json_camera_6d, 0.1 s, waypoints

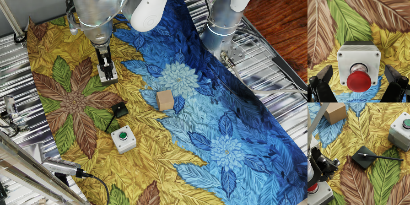R -194 -131 1103, -3 45 89, -30 -85 42, 91. Camera 987, 4 -45 -89
{"arm": {"position": [-0.194, -0.131, 1.103], "rotation": [-0.953, 0.254, -0.164, -0.301, -0.855, 0.423], "gripper": 0.091}}

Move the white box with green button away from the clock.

{"arm": {"position": [-0.193, -0.145, 1.076], "rotation": [-0.954, 0.249, -0.165, -0.296, -0.855, 0.426], "gripper": 0.091}}
